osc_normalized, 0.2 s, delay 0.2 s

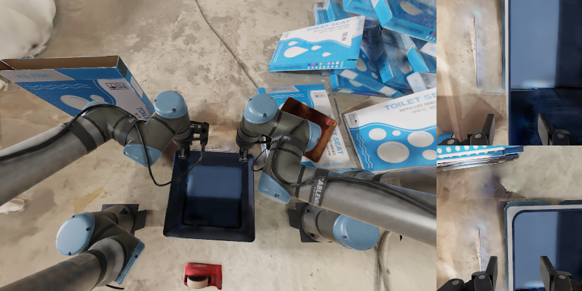R 289 -105 330, -8 0 -100, -99 7 7, 50. L 301 120 331, -7 0 -100, -100 5 7, 51. Camera 95 -2 968, 33 -1 -94, -1 -100 0

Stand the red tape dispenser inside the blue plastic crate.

[-0.049, -0.148, 0.218, -0.003, -0.008, 0.000, -0.66, -0.170, -0.027, 0.200, -0.009, 0.004, 0.001, -0.66]
